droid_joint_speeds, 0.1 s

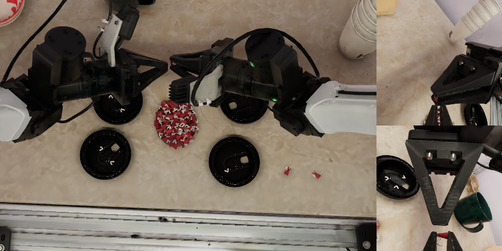R joints 46 114 51 42 -22 -57, 305 9 85, 33 88 -34, 71 0 70, 13. L joints -41 105 42 38 29 -30, 295 41 93, 30 -88 -36, -62 -47 63, 5. Camera 1 6 860, 24 -2 -97, -1 -100 1

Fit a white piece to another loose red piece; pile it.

[0.00, 0.00, 0.00, 0.00, 0.00, 0.00, 0.89, -0.01, 0.03, 0.01, 0.02, -0.01, 0.00, 0.99]
